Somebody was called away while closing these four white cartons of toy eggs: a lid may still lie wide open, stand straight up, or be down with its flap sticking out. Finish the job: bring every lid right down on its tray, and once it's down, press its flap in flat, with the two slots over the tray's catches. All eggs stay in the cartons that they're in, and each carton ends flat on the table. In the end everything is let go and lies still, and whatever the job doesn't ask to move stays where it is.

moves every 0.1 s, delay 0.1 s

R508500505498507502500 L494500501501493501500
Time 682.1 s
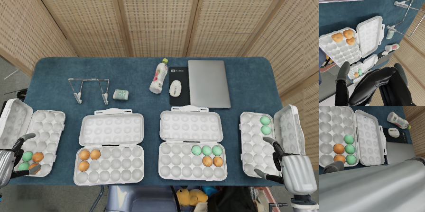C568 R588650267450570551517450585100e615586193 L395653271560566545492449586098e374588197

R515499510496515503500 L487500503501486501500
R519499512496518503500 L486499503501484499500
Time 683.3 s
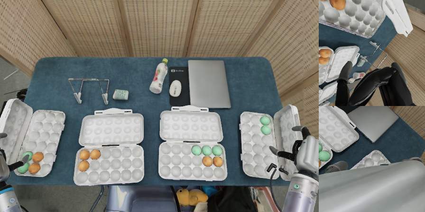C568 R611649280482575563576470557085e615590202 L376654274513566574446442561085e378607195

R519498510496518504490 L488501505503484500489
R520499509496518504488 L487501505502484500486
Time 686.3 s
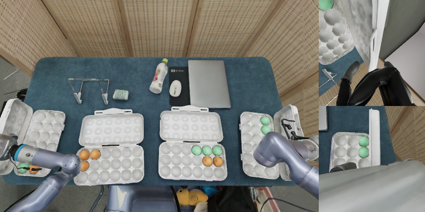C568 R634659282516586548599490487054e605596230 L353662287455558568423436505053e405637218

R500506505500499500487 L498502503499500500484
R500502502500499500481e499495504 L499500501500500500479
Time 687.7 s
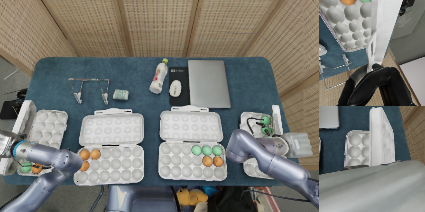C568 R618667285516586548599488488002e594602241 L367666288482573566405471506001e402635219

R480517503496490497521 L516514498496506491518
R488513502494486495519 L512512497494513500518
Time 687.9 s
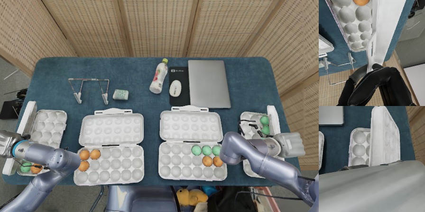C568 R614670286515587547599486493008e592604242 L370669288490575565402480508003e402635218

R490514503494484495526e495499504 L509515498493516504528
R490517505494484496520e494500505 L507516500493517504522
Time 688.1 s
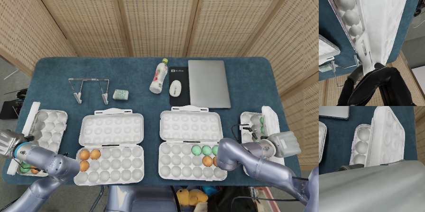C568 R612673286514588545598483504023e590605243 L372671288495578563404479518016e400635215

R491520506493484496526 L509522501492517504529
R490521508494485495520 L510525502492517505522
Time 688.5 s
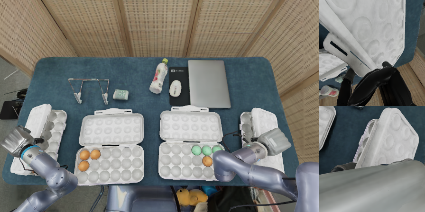C568 R608682288510592539594478527054e588608244 L376679290504583556413476543050e396634208

R494516507496490497510 L506522501494510503512
R495513505497492497520 L505519501495508502522
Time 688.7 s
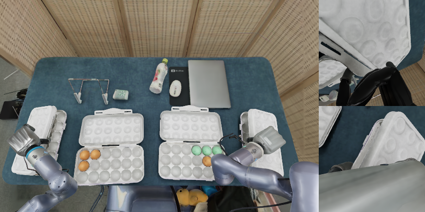C568 R607685290509593536591477536066e587609244 L378683291507585553418475551063e395634207

R496510505498494498520 L502516500496506502522
R497509504498495499510 L502515498496505502511
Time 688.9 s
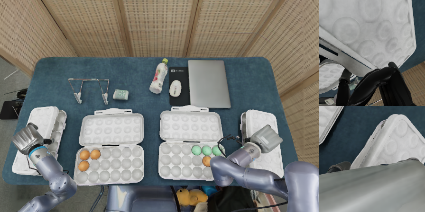C568 R606688291509593535588476541078e586610244 L379686292508586550421475556077e395633207

R498507504499496499500 L501512498497504501500
R498506503499496499500 L500511498497503501500
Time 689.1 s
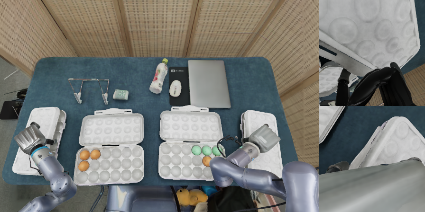C568 R606690291508594534587476544082e585611244 L379688292509587549424475559082e395633206

R498506502499496499500 L500510498497503501500
R499505502499497499500 L501509498498503501500
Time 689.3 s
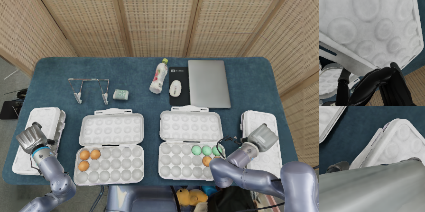C568 R605691292508594534585476546082e585612244 L380690293510588547425475562082e395633206

R499506501499497499500 L501509498498503501500
R499504501 L500508497498502501500
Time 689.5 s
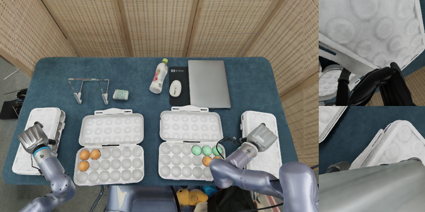C568 R605692292508594533584476548082e585612244 L380691293510588547427475564082e394633206

R500502500 L498506497
L498504496
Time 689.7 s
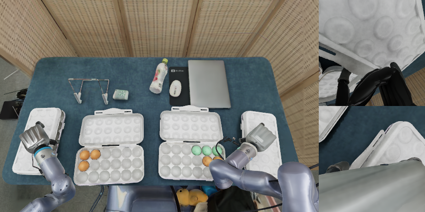C568 R604693293508594533584476549082e584613244 L380692293511588546428475565082e394633206

L498503496
L499503496
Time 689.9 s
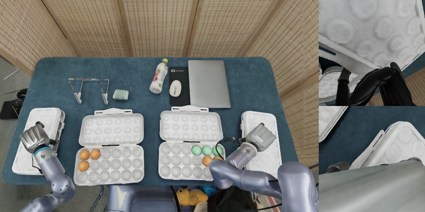C568 R604693293508594533584476549082e584613244 L380692293510588546428475565082e394633206

L499503496
L499502497
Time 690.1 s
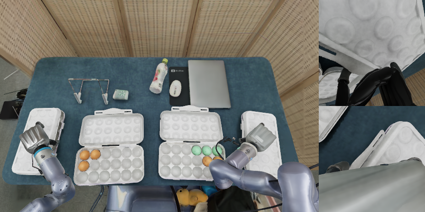C568 R604693293508594533584476549082e584613244 L380692293510588546428475565082e394633206

hold
hold
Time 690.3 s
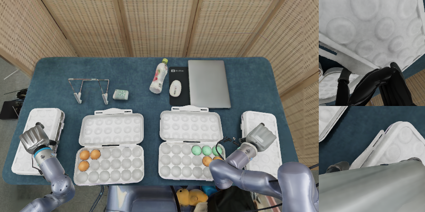C568 R605693293508594533584476549082e584613243 L380692293510589545428475565082e394633206

hold
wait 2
R490500498496498500508 L510500496496502500508
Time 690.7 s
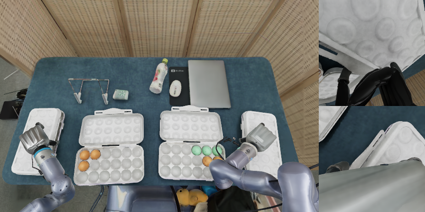C568 R605693293508594533584476549082e584613244 L380693292510589545428475565082e394632206

R479499496492496501508 L520499493492504500508
R475498491488493503511 L523498489489506499511
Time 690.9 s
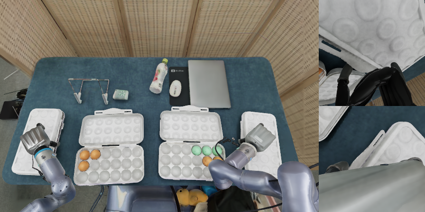C568 R602693292507595529582478552086e584612244 L382693291510591541429478567085e394632206

R479497486486491504509 L521497485486508499509
R486497485485491504505 L513496484485509499506
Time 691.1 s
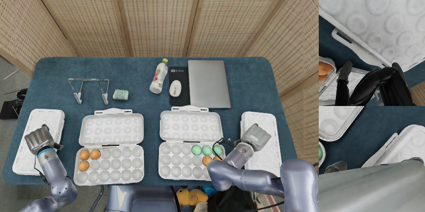C568 R598692289504598520580485559091e585608246 L386693288512594531432485572090e392631207

R490498486484491504500 L508496486485509499500
R493498486484491504500 L504496488485508499500
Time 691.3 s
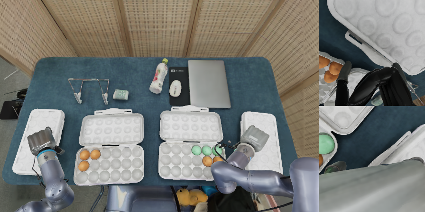C568 R596692286501600509576494565092e587603246 L389692284514597519437494578092e389627207

R494499487484491504500 L503496490485509499500
R496499489484491504500 L502496492485509500500
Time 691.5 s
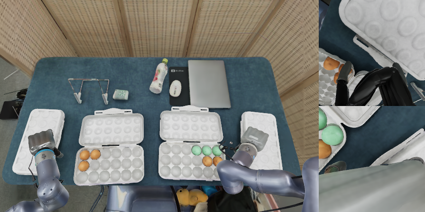C568 R595692283499600496571503570092e590597246 L389692280515599506442504581092e387623209

R496499491485491504500 L501496494485509500500
R496500494485492504500 L501497498485509499500
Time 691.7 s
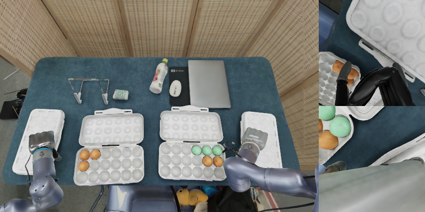C568 R595691280498599484566513574092e591592246 L389692278515599493447514584092e384618211

R495501496484492505500 L501497501485509499500
R490506501490495504500 L506504503490506500500
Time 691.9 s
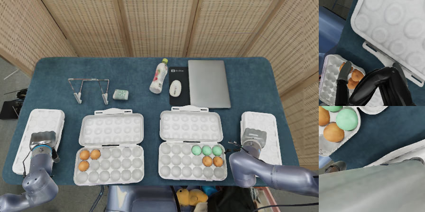C568 R595692279497596472561524576092e592587246 L389692277515597480453525585092e383614215

R485512503496497503500 L511511504496503500500
R483519501498498502500 L514518501
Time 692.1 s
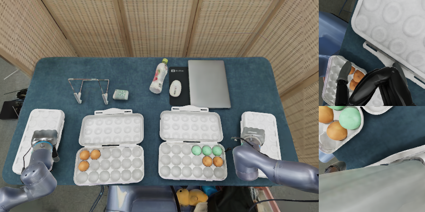C568 R594693279496594467558529576092e591586246 L391693278514596474456530585092e383612218

R487519501 L511519500e508510508
R491513500 L508514500
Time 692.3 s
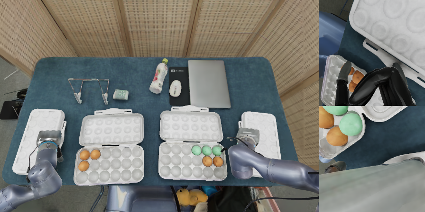C568 R591697279496594466558530576092e590589247 L393696277514595473456530585092e385614219

R498510501 L502511501
R502510501 L499511502
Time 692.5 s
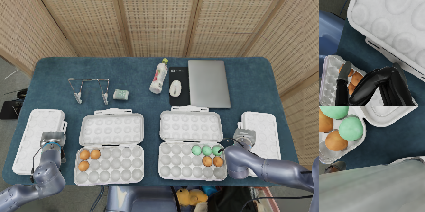C568 R590699279495594466557531576092e589592248 L394699277514595473456531585092e386615220

R501511499 L498511501
R502509498 L497508500
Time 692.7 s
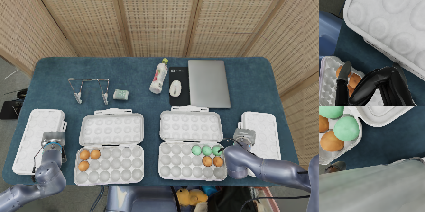C568 R590701280496594466558530576092e589593248 L393701278514595473457531585092e386616220

R503506499 L496506501
R504505499 L495506501
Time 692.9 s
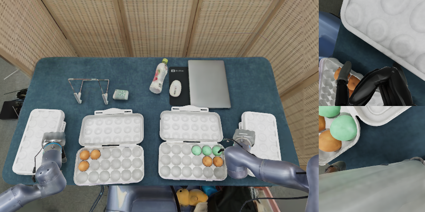C568 R591703279496594466557530576092e589594247 L393702277514595473457531585092e386616220

R503504499 L496504501
R503503498 L496503501
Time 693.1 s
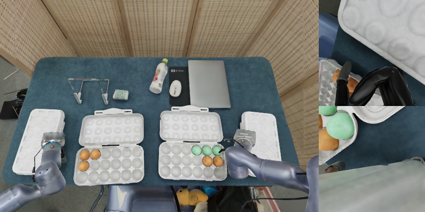C568 R592704279496594466558530576092e589595247 L392703278514595473457531585092e386617219

R504503498 L494502501
R503502499 L495501500
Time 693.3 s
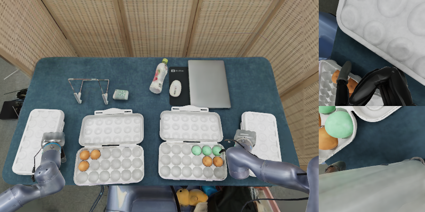C568 R593704279495594466557531576092e590595247 L391704278514595473457531585092e386617219

L497500500
hold
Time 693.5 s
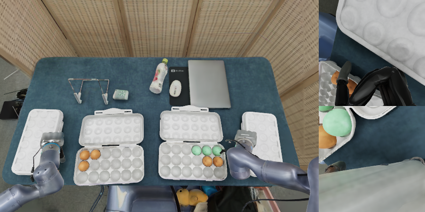C568 R593705279495594466557531576092e590595246 L390704278514595473457531585092e386616219

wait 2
R496493501500499502500 L503494502501500498500
R491486503501498505500 L508487503502501495500
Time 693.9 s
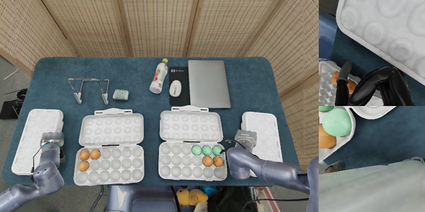C568 R593704279495594466557531576092e590594246 L390704278514595473457531585092e385616218

R483482511504496508500 L516482509503502492500
R477481516505495510500 L520481515503502490500
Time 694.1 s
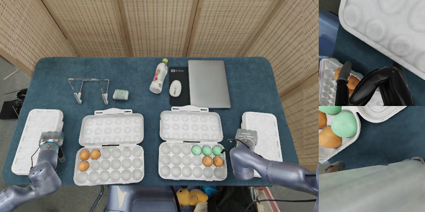C568 R591701280492594467554532578092e592591246 L392701278518595474459531585092e384614218

R475484522504495511500 L522485521504502489500
R474489525504496511500 L523489524504503489500
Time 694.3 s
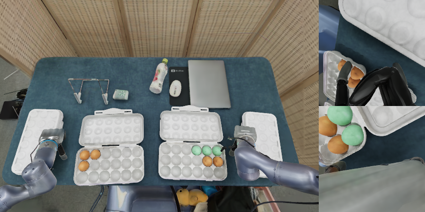C568 R587697284487594470549533581092e594587244 L396698282525594476462533586092e383611218

R476491524504496510500 L521492522504503490500
R476494525504495510496 L520493525504502490495
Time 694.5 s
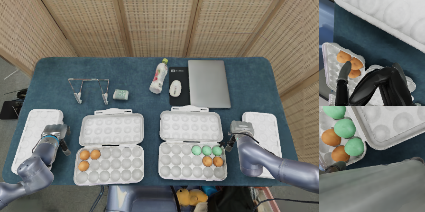C568 R582695289480594472544534583092e594585244 L401696286532592477466533588092e383610219

R476495527505496511500 L521496526504502489495
R475496527505496511500 L522496528504502489500
